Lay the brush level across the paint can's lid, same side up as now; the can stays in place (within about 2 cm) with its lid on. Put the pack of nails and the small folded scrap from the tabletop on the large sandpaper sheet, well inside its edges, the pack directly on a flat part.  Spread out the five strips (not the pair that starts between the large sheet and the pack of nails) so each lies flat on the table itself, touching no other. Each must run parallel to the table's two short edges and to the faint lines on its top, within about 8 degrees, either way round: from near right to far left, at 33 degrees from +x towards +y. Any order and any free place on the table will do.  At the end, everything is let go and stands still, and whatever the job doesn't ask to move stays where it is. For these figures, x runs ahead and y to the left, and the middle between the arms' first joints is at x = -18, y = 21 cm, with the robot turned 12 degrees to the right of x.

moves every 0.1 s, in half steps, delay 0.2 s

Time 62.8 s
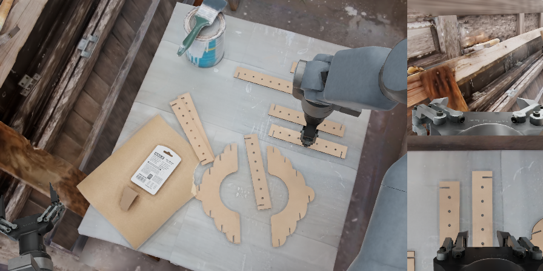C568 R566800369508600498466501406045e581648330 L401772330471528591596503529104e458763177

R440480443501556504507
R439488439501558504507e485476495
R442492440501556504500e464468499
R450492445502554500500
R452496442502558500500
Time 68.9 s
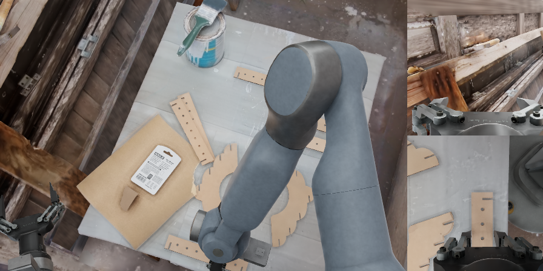C568 R509805295500600500468500405035e541655336 L401772330471528591596503529104e458763177

hold
hold
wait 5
R500484500
R500468500
R497448504
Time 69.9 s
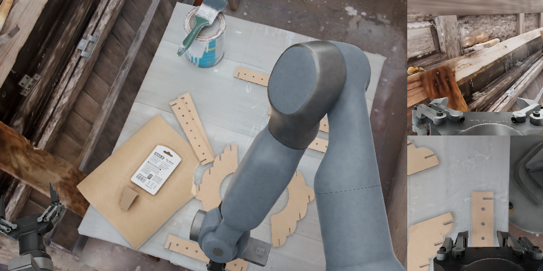C568 R510804295500600500468500405045e543656336 L401772330471528591596503529104e458763177

R497438504e543454488
R483428513500500502529e546446483
R471424523500500502529
R463430534502498502540
R463440534502500500530
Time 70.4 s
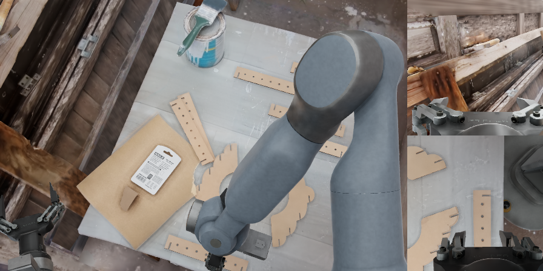C568 R508790296501600499468499405061e551645333 L401772330471528591596503529104e458763177

R470454531502500500524
R472462527502498502512
R485478513500500500505
R493492507
hold
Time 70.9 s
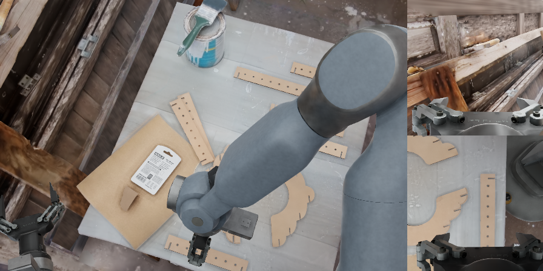C568 R501778303500600499468499405101e554635328 L401772330471528591596503529104e458763177

hold
hold
hold
hold
hold
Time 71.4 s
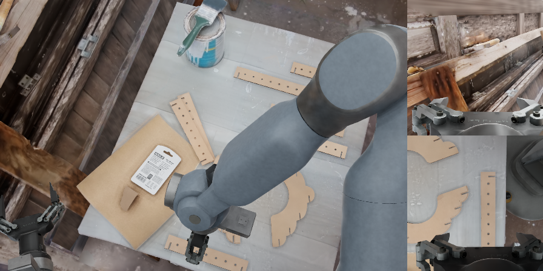C568 R500777303500600499468500405102e554634328 L401772330471528591596503529104e458763177

hold
hold
hold
hold
hold
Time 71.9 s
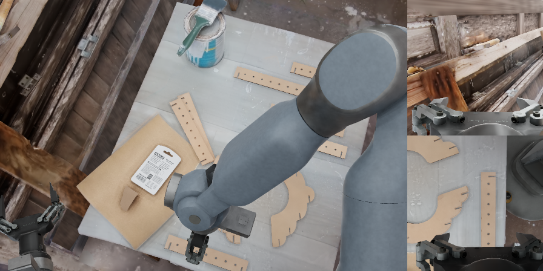C568 R500777303500600499468500405102e554634328 L401772330471528591596503529104e458763177

hold
hold
hold
hold
hold
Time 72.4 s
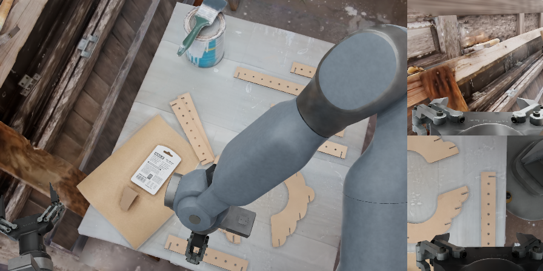C568 R500777303500600499468500405102e554634328 L401772330471528591596503529104e458763177

done
